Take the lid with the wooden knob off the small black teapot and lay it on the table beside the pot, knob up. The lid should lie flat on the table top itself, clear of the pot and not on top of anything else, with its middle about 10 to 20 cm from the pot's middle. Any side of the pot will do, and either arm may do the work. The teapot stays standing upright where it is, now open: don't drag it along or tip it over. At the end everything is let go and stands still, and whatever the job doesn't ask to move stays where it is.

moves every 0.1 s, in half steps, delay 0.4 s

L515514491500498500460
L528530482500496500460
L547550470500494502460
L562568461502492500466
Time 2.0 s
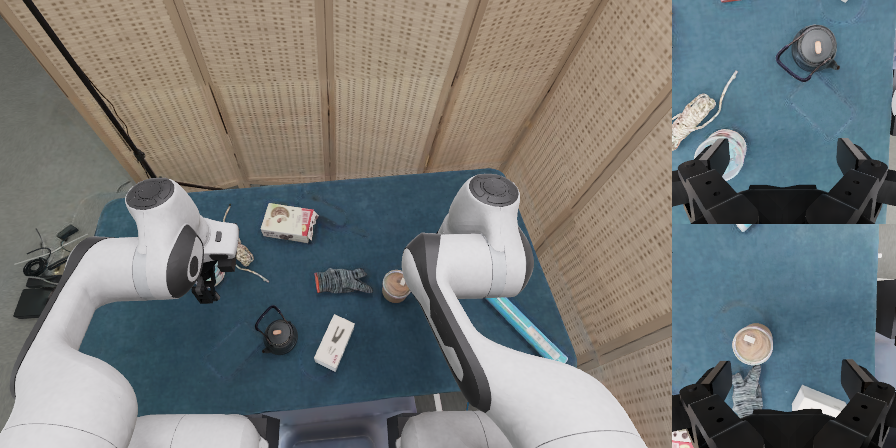C560 R561700330501600500500500400085e562616211 L437702331503600499502499400085e437615214

L564570457502492500482
L562572455502492500490
L558572453504492500500
L558576453504490500500
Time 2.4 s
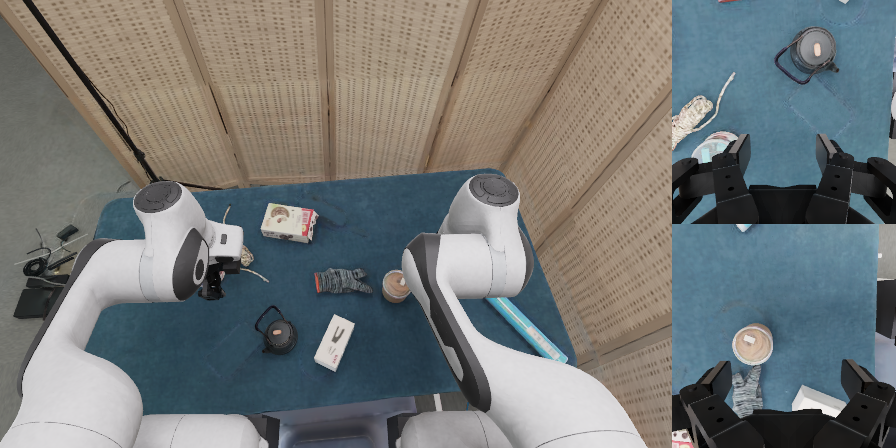C560 R561700330501600500500500400085e562616211 L440705329502600498503498400048e437615213

L543556462504492498500
L541560463504492498500
L541564465504492498500
L547576462504490500500
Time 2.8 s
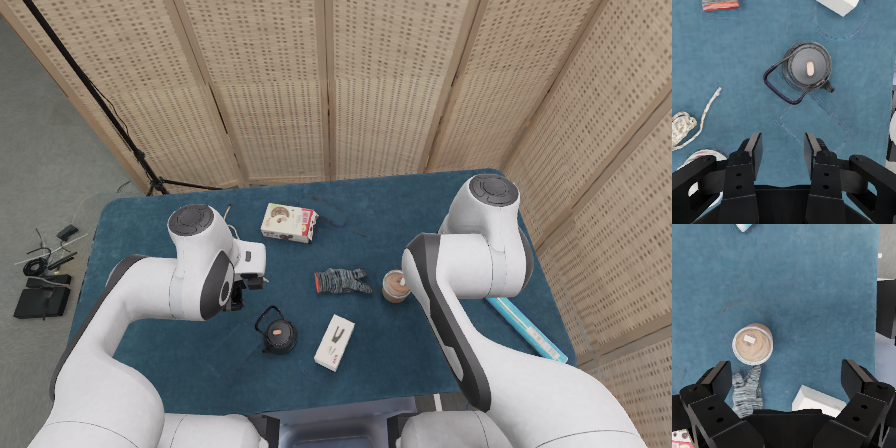C560 R561700330501600500500500400085e562616211 L449717324501600498507498400034e437616212

L537562467502492500500
L533566469500494500500
L530564477500494500500
L530566479498492500500
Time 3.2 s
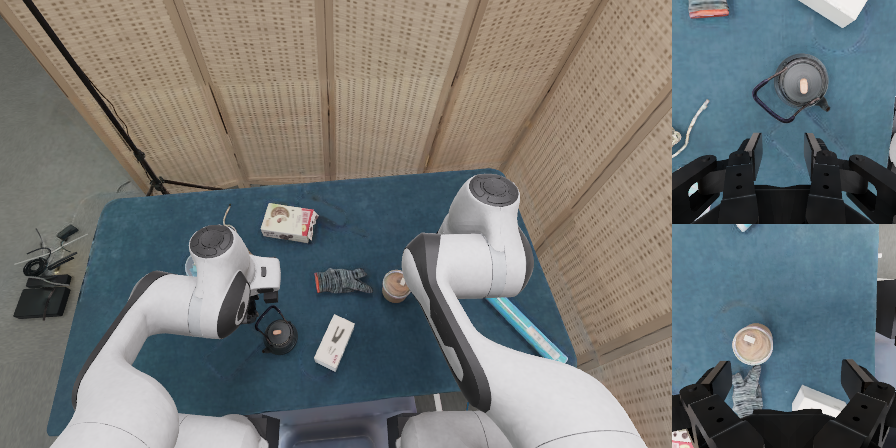C560 R561700330501600500500500400085e562616211 L455725320501600500510500400034e436616212

L526560482496494500500
L523556484496494500500
L519550486496494498500
L519546488496494498500
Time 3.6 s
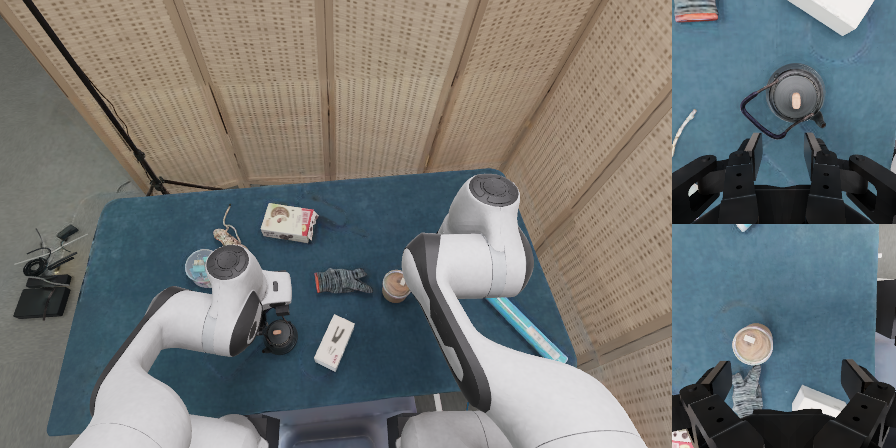C560 R561700330501600500500500400085e562616211 L459732317500600502511502401034e436616212

L517542487496496500500
L515540487496496500500
L513532489e532492525
L511532489e542494522
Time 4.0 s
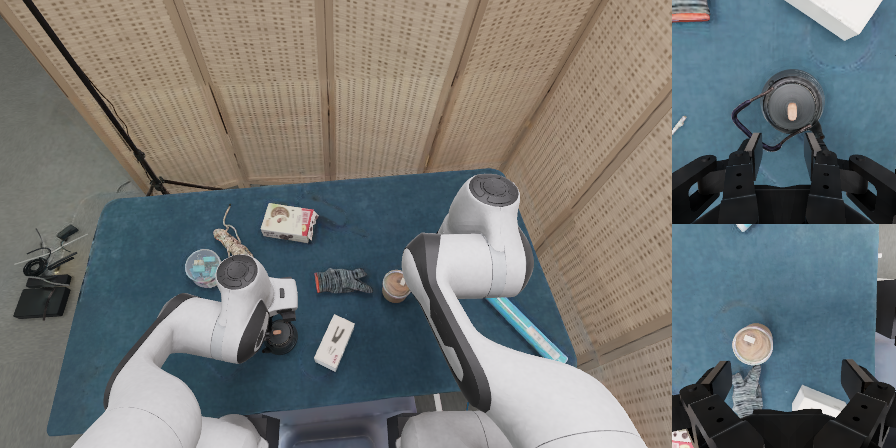C560 R561700330501600500500500400085e562616211 L461737316500600502513502401034e437614216

L503532492
L497534494
L494530495
L494524495
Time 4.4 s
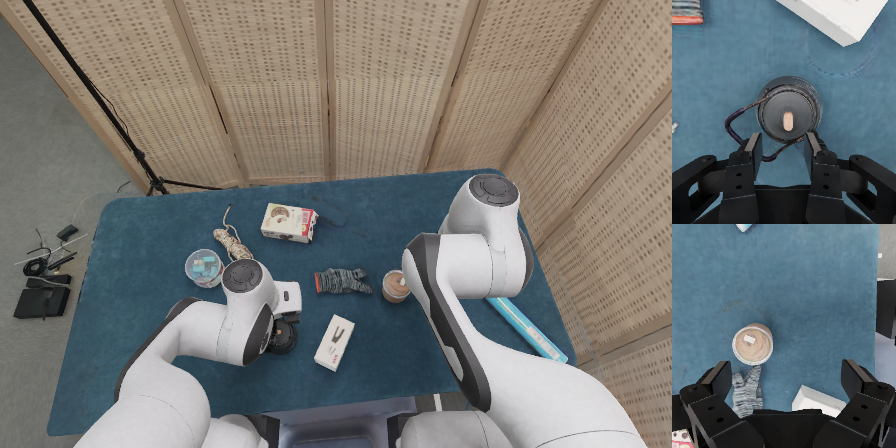C560 R561700330501600500500500400085e562616211 L463741315500600501514501401034e439613219

L494520495
L498516496
L498516496
L498516496
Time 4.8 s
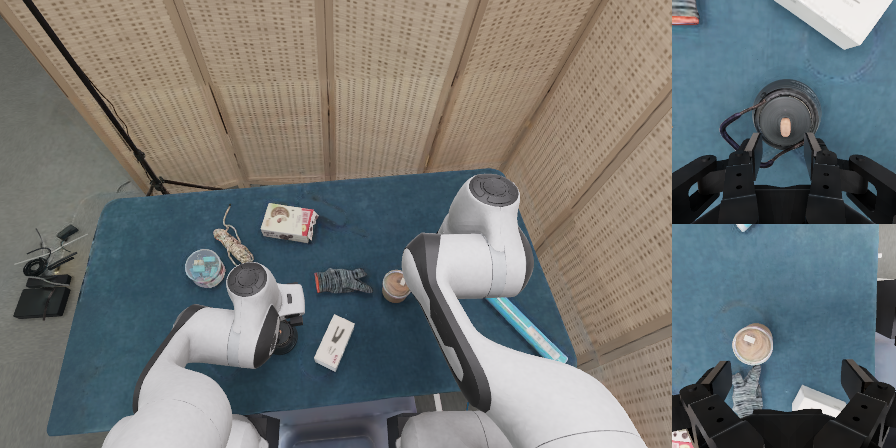C560 R561700330501600500500500400085e562616211 L463743315499600502515502401034e445613219

L496514496
L496512498
L498506498e495494514
Le493496507
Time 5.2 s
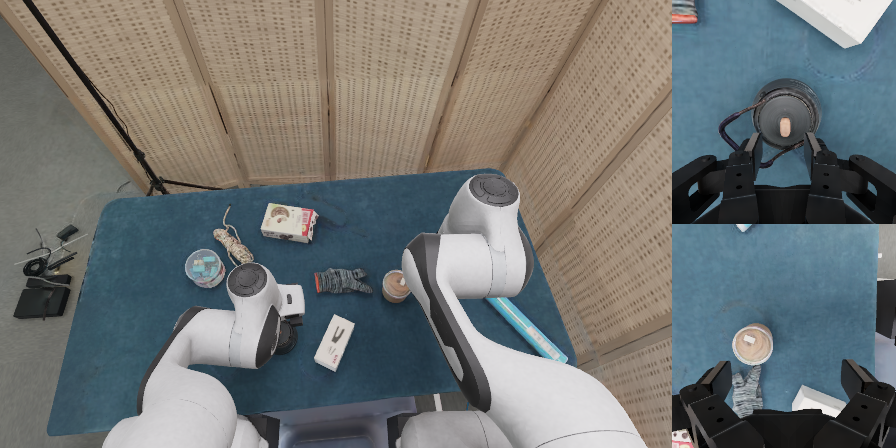C560 R561700330501600500500500400085e562616211 L464743315500600501515501401034e446613219

hold
hold
L502496502
L502496502
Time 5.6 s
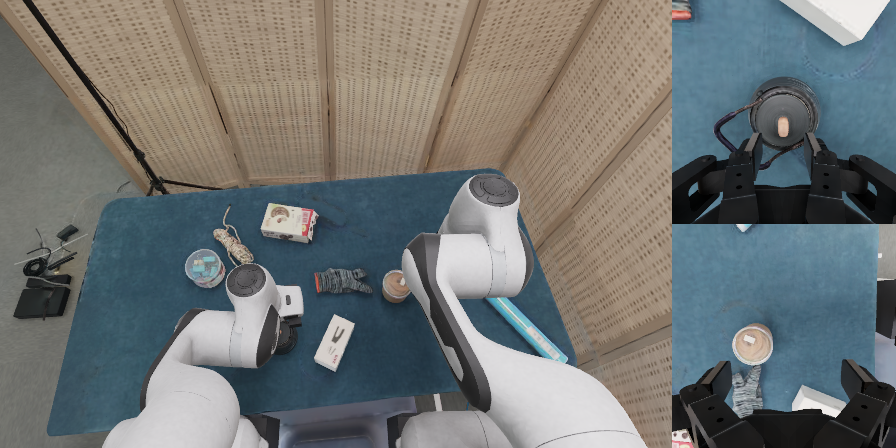C560 R561700330501600500500500400085e562616211 L463745314500600500515500401034e447612221

L502496502
L502496500
L502496500
L502496500
L502496500
L502496500
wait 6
L500510500500496500500
L500524498
L502538498
L498548500
L494552499
L492552497
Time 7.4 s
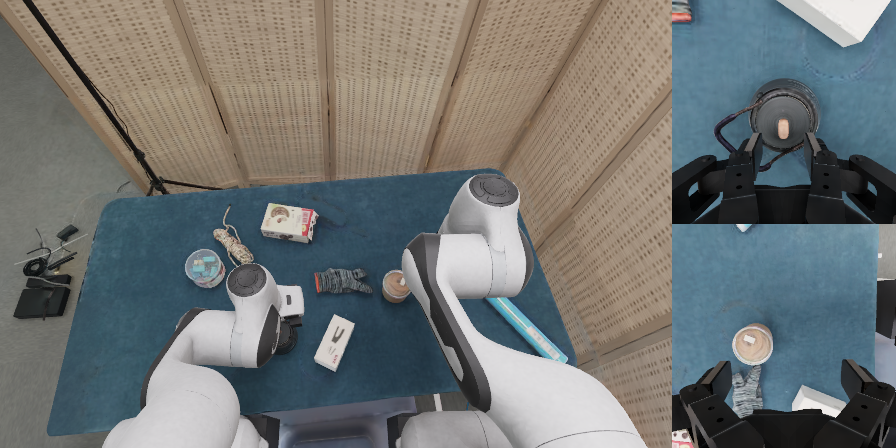C560 R561700330501600500500500400085e562616211 L464745314501600500515500401034e447612222

L496548498
L496544498
L498538500
L498536500
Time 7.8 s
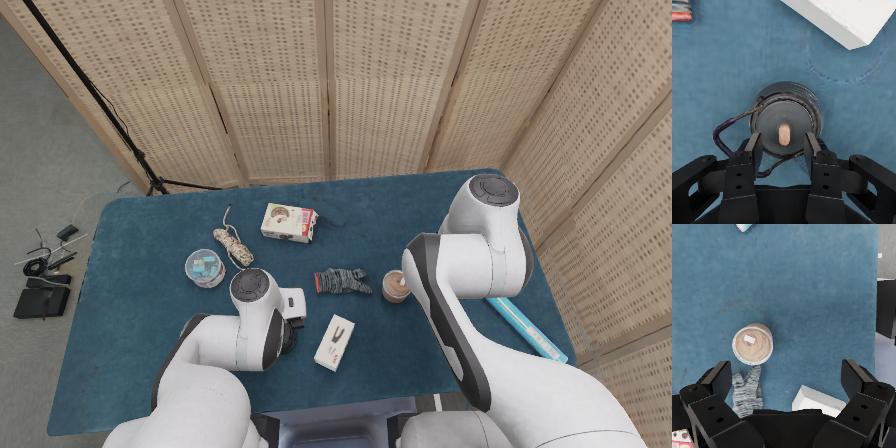C560 R561700330501600500500500400085e562616211 L464748314500600502516502401034e450612224

L500536498
L500534498
L500530498
L500526498
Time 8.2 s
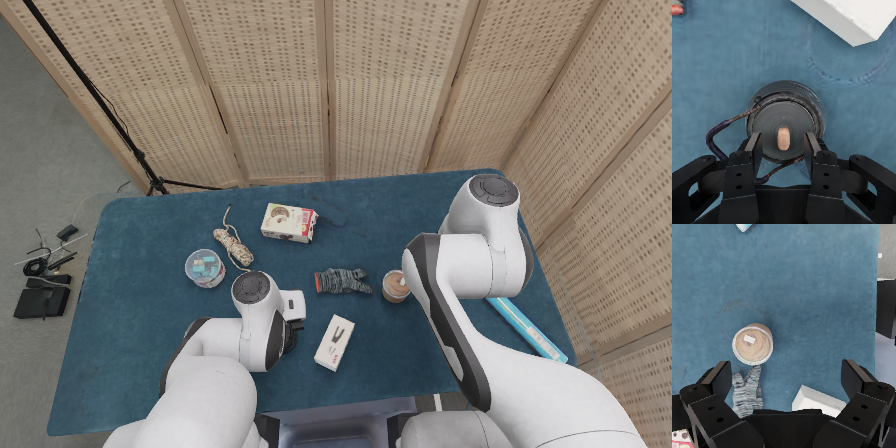C560 R561700330501600500500500400085e562616211 L464752314500600502516502401034e452611230

L500522498
L500518500
L500518500
L500518500
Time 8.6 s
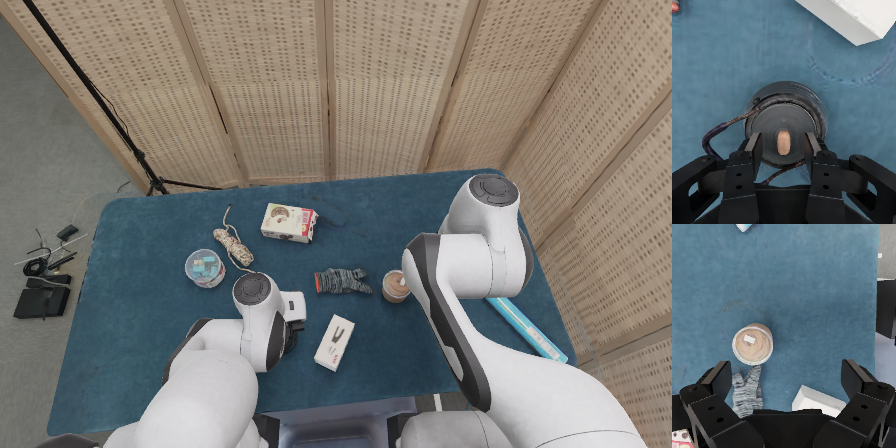C560 R561700330501600500500500400085e562616211 L464754314500600501516501401034e452610233

L500516498
L502512498
L504506500
L506500503
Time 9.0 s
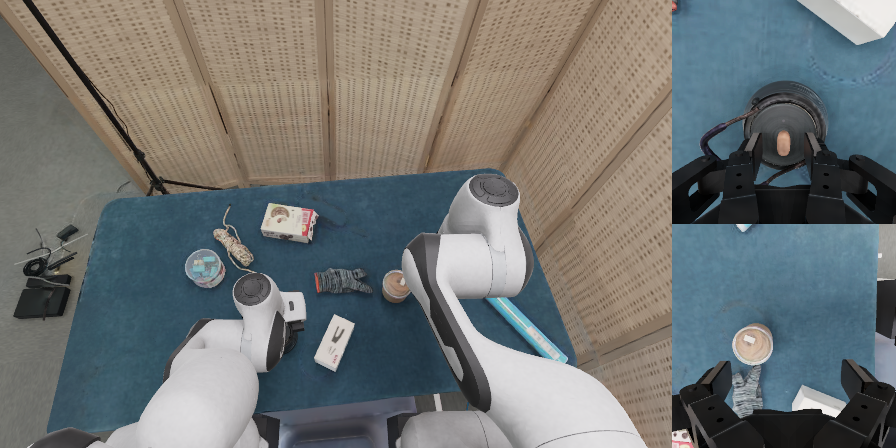C560 R561700330501600500500500400085e562616211 L463755314500600501516501401034e452610234

L506496505
L504496502
hold
hold
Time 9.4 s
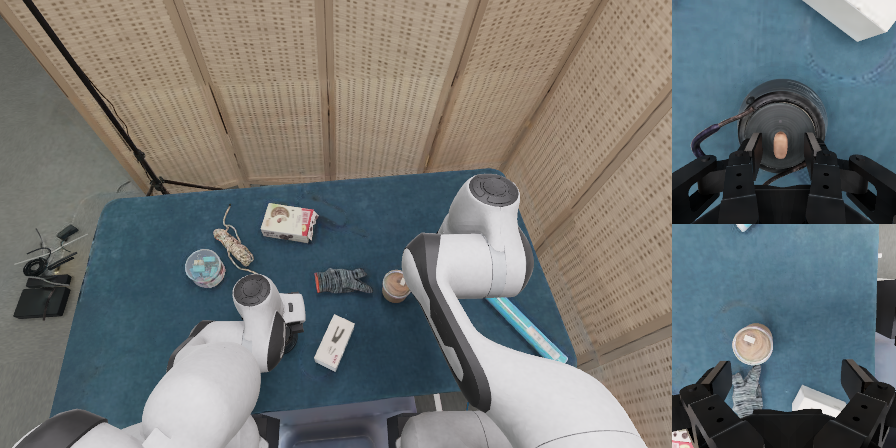C560 R561700330501600500500500400085e562616211 L463757314500600500516500401034e452609238

hold
hold
L498498498500498500465
L498500498500498500465
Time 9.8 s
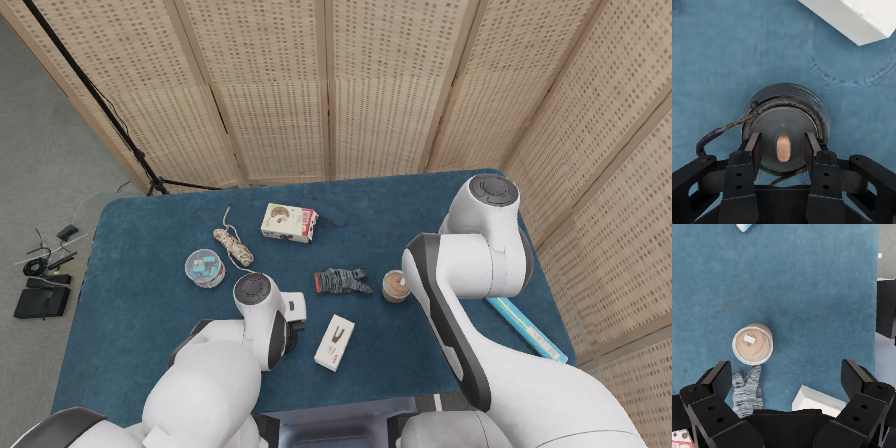C560 R561700330501600500500500400085e562616211 L464757314500600500516500401034e452609238

L498498498500498500466
L498498498500500502481
L496496498500500502490
L496496498500500502490
L496490496500500502490
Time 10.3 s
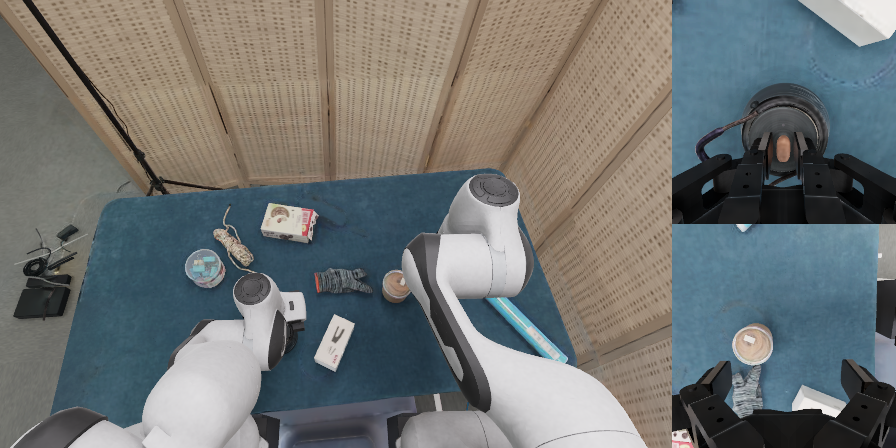C560 R561700330501600500500500400085e562616211 L464757315501600500517500401010e452609238

L494486495
L494476495
L494466497
L492452499
L492442503
L490438503e516534385
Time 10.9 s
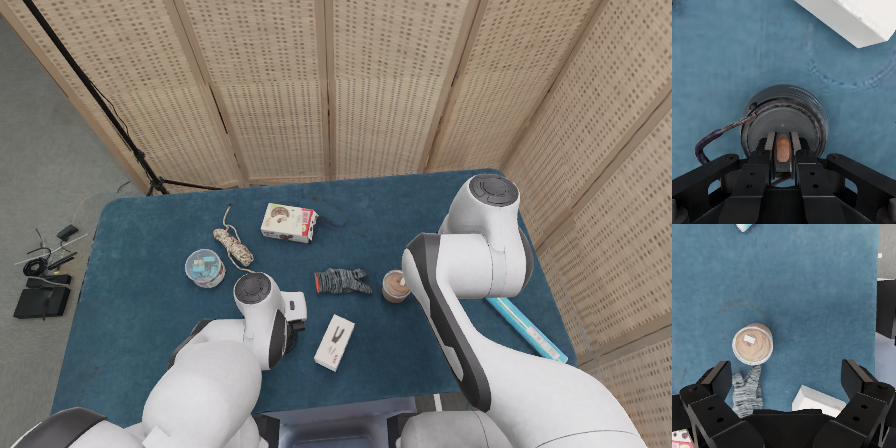C560 R561700330501600500500500400085e562616211 L464757314501600499517499401010e453609237

L490440503506500503490e514536389
L488454503506500503490
L488468503506498503490
L488480501
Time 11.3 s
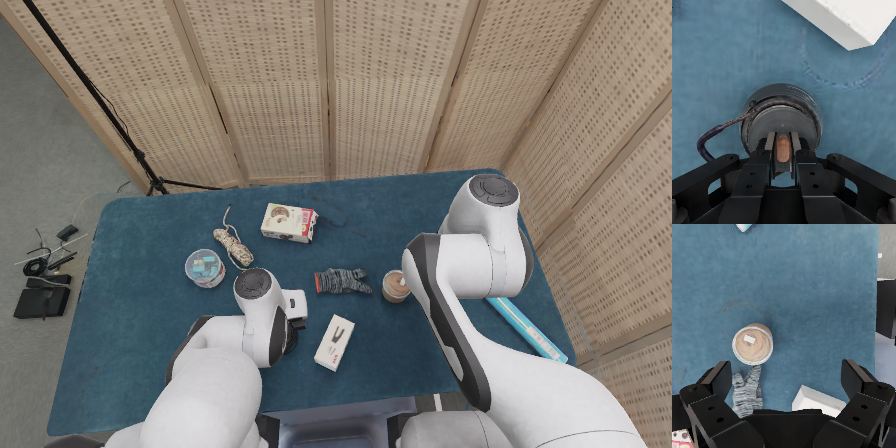C560 R561700330501600500500500400085e562616211 L465753314501600498517497401010e453611231

L488488499
L488490497
L488490497
L488490497
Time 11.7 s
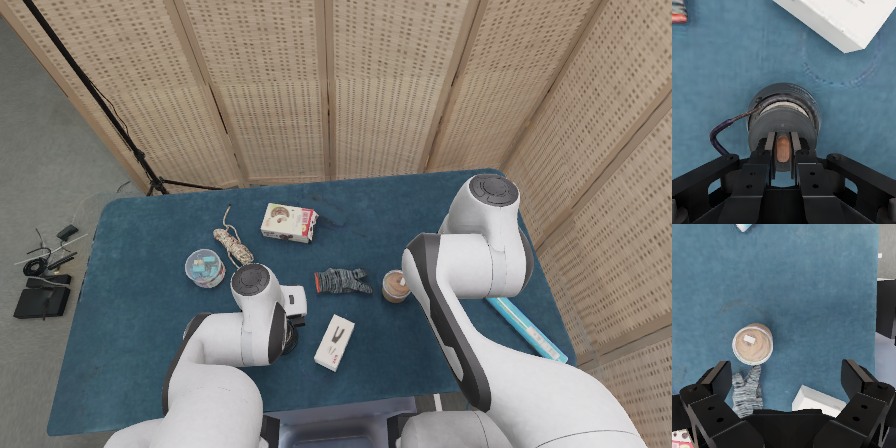C560 R561700330501600500500500400085e562616211 L465748314501600499517499401010e455613223

L488492499
L488494499
L492498497
L496502498
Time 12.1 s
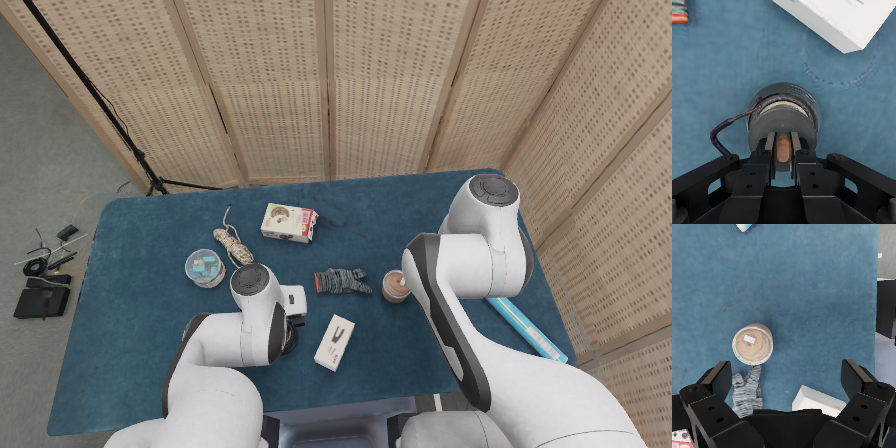C560 R561700330501600500500500400085e562616211 L465747314501600499517499401010e455614221

hold
L502504498
L504502500
L504502500
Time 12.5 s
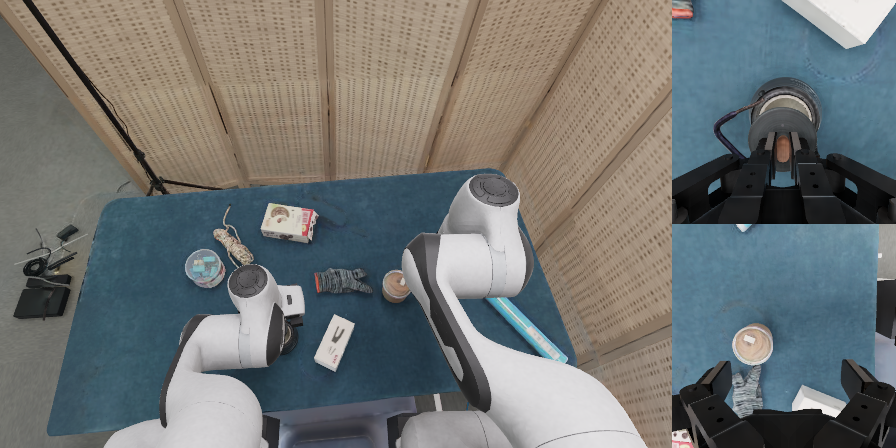C560 R561700330501600500500500400085e562616211 L463746314500600500517500402010e455615218

L504502500
L506502501
L506502501
L506502501
L506502501
L504502500
L504502500
L504502500
L504502500
hold
L506502521
L510500541
L514498569
L516498592
L513502585
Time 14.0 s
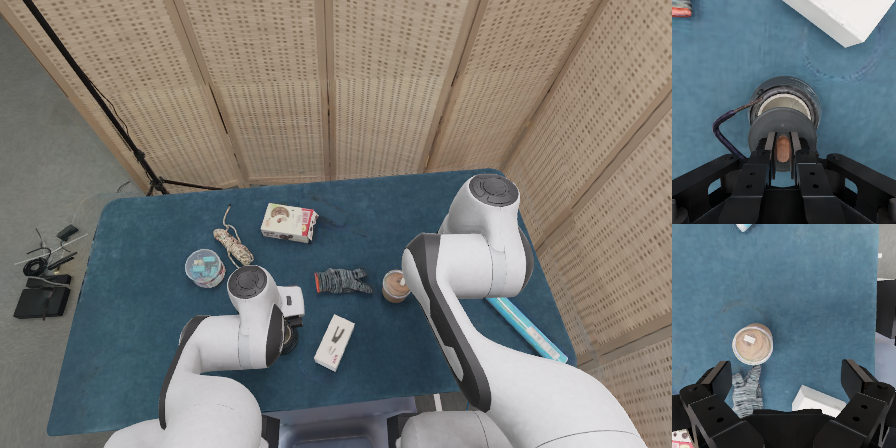C560 R561700330501600500500500400085e562616211 L463746314500600500517500401010e455615219

L516510592
L520516594
L522516592
L524530592
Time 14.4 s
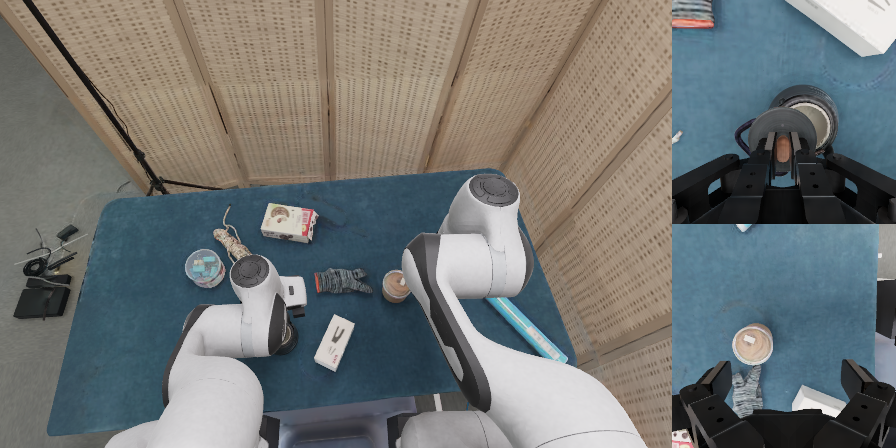C560 R561700330501600500500500400085e562616211 L465745321501600502517502401010e456613226

L524542590
L525548582
L526566567
L525580554499498494490
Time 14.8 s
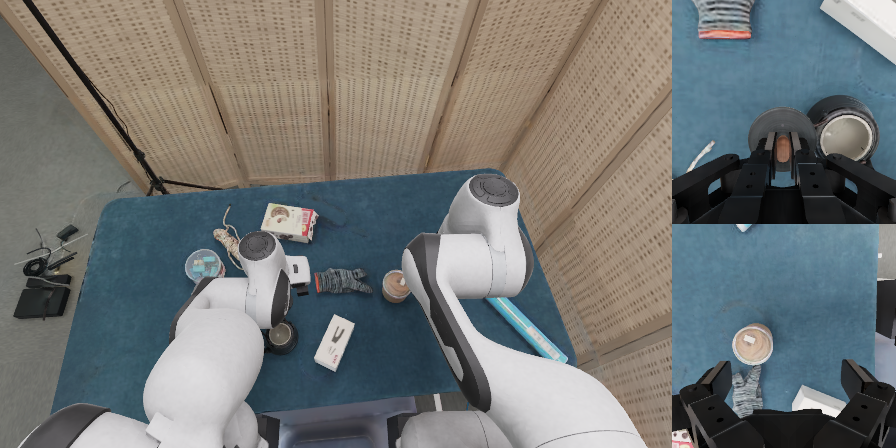C560 R561700330501600500500500400085e562616211 L467746335500600501516501401010e454609246

L523564536499498492490
L522562522497496490490
L515556517499498494490
L507542517
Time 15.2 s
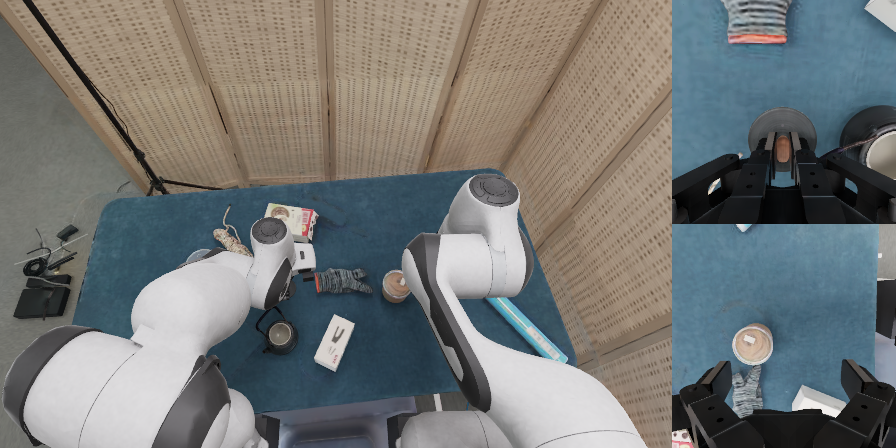C560 R561700330501600500500500400085e562616211 L467753344496600501516502401010e446609264

L509532515
L509520513
L509512515
L505506516
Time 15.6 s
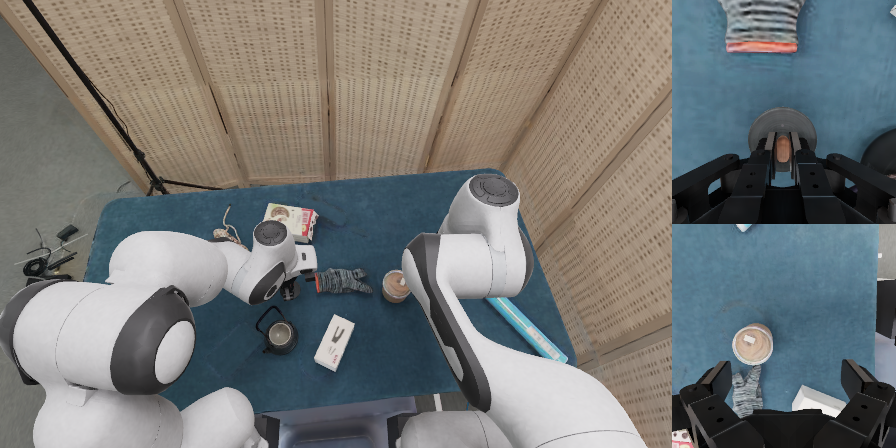C560 R561700330501600500500500400085e562616211 L469763346501600499517499401010e434614280

L505504516
L503506516
L503508514
L503508512502498500534
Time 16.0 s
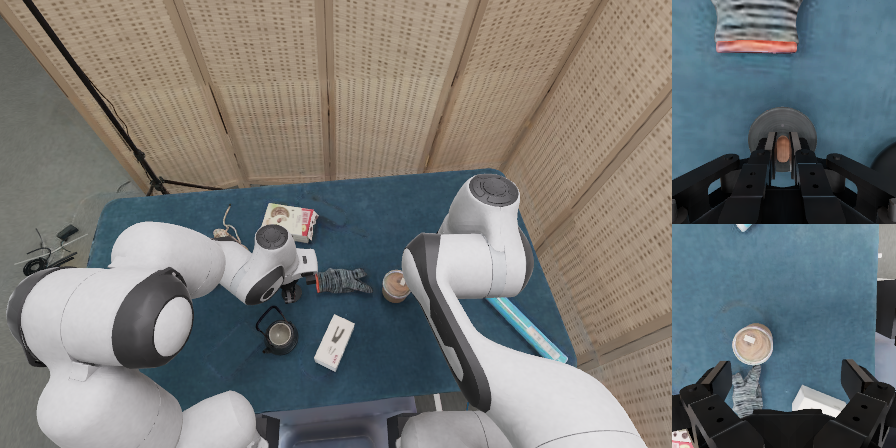C560 R561700330501600500500500400085e562616211 L470768346501600499517498401010e432616286

L503506512502498500534
L503504510500498500534
L503502510500498500524
L503484512502498500511
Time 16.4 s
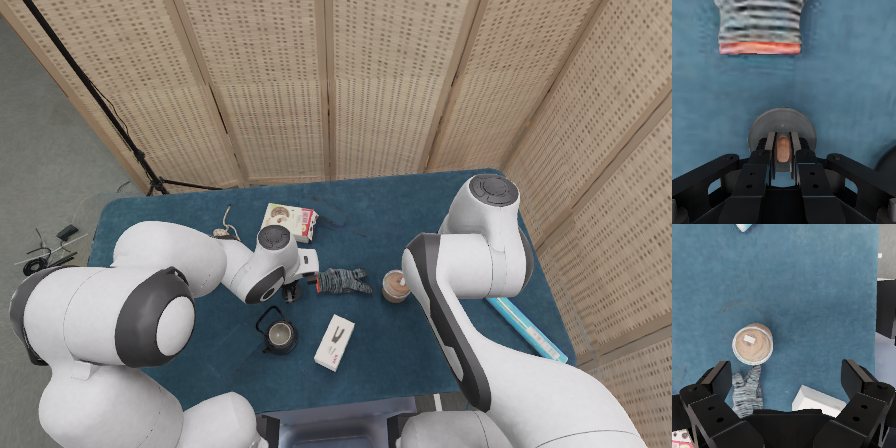C560 R561700330501600500500500400085e562616211 L470768347500600500516500401010e432617287

L503464514
L501436510
L495408508
L482378500503502508540
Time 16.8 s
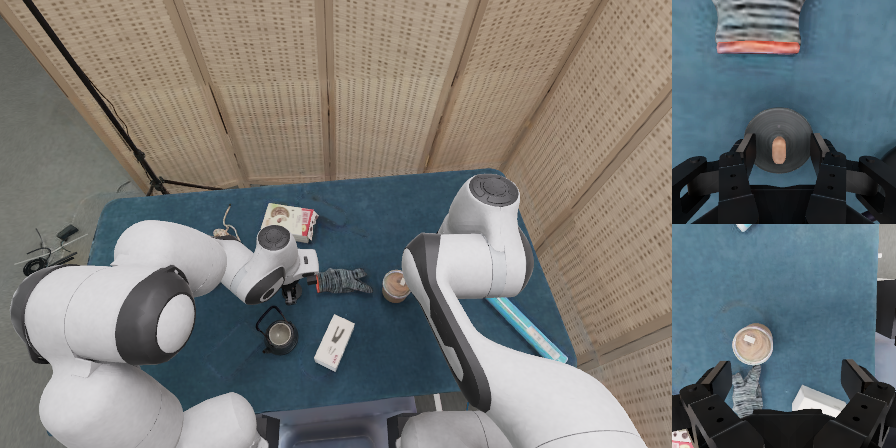C560 R561700330501600500500500400085e562616211 L470769346501600499517499401045e432617287

L469358491507504515540
L460362478508504519539e670462282
L454372470508504523526e659482285
L459396466510504523513
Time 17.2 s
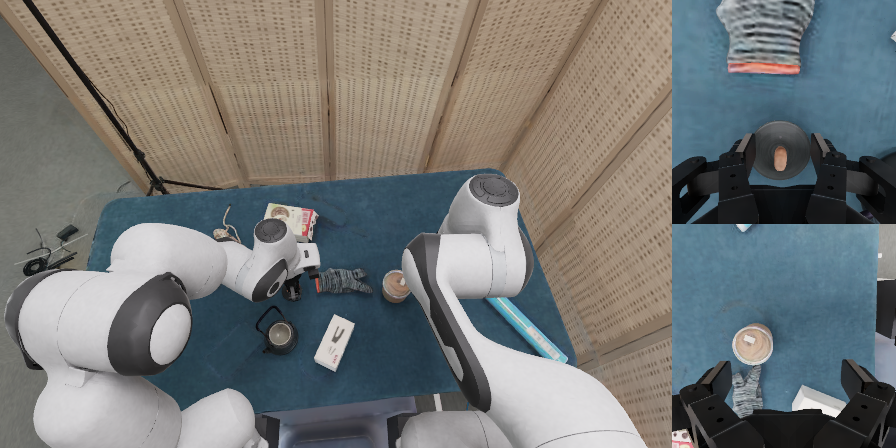C560 R561700330501600500500500400085e562616211 L474763348507600497519496402045e434615282

L463422467508502519500
L470454473507502515500
L474478478503500510500
L479492482501500506500
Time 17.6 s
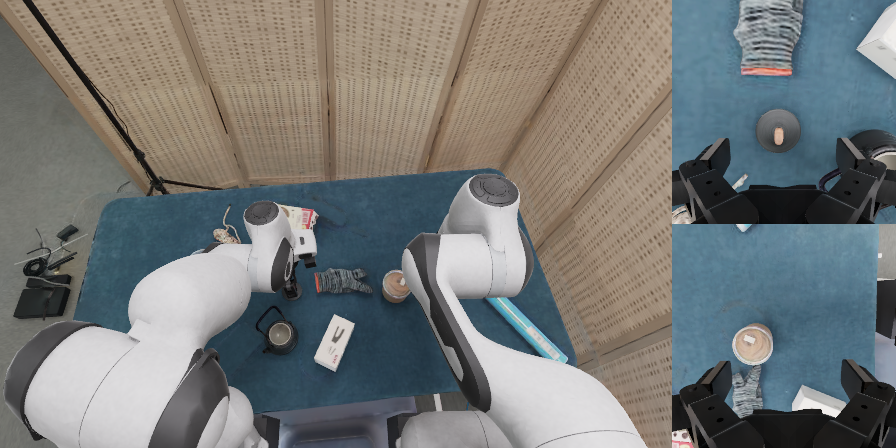C560 R561700330501600500500500400085e562616211 L473745347507600497518496402084e449609261

L483496484
L485496487
L487496487
L491494489
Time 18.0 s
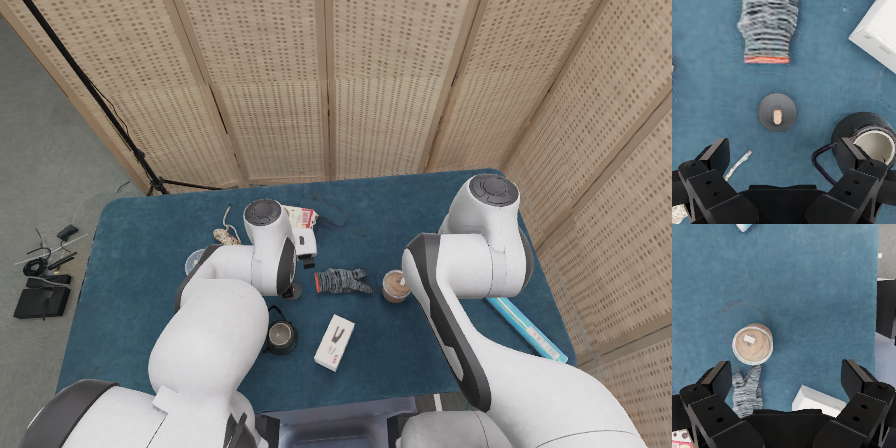C560 R561700330501600500500500400085e562616211 L471738345502600501517500401084e457610248

L493494491
L495492494
L494494497
L496498498
